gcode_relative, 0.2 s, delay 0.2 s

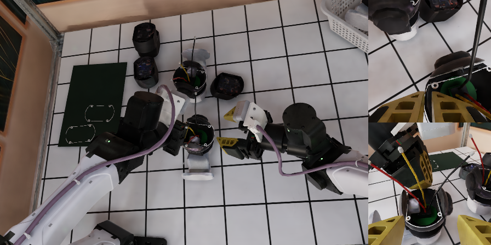R 266 60 151, 25 94 -21, 96 -26 -2, 48. L 287 173 116, 53 -27 -80, -43 -90 2, 4. Camera -10 -20 877, 36 22 -91, 8 -98 -20

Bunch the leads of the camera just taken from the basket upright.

T1 G91 G1 X0.0 Y0.0 Z0.0 A0.0 B0.0 C0.0 S48.5
T2 G91 G1 X0.0 Y-0.9 Z1.2 A0.1 B-0.4 C0.0 S0.0
